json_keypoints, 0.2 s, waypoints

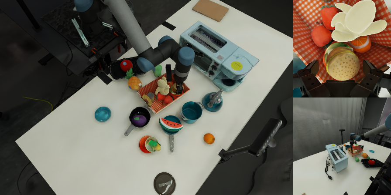R 727 19 113, -1 0 -100, -68 73 1, 82. Camera 963 -518 1066, -30 34 -89, 75 67 0
{"arm": {"points": [728.2, 18.4, 233.1, 761.8, -18.4, 112.7, 692.7, 56.3, 113.6]}}

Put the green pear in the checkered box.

{"arm": {"points": [729.8, 18.5, 275.1, 764.3, -18.7, 155.0, 694.4, 55.9, 155.3]}}
